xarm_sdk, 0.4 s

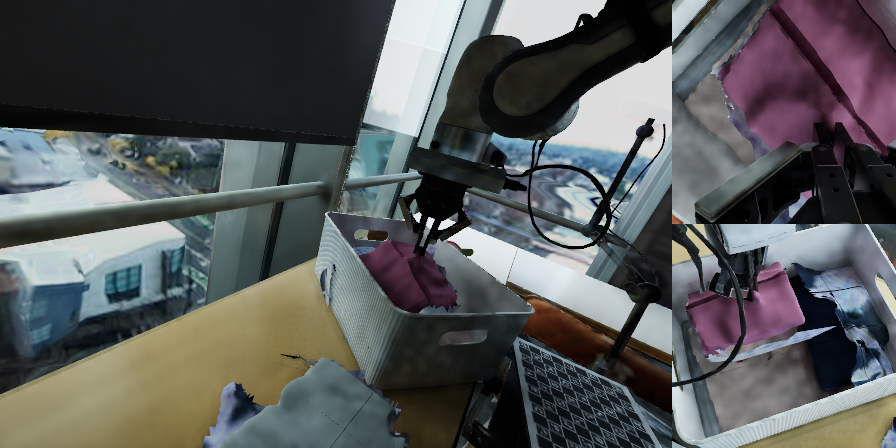R 558 4 198, -2 -1 -100, 95 31 -2, 9. Camera 376 561 408, 53 -77 -35, -74 -62 25
arm.set_servo_cartesian([558.4, 4.2, 197.9, -178.8, 0.3, 107.8])
arm.set_gripper_position(88)

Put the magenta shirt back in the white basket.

arm.set_servo_cartesian([513.6, -68.3, 115.1, -179.9, 0.1, 109.5])
arm.set_gripper_position(1)
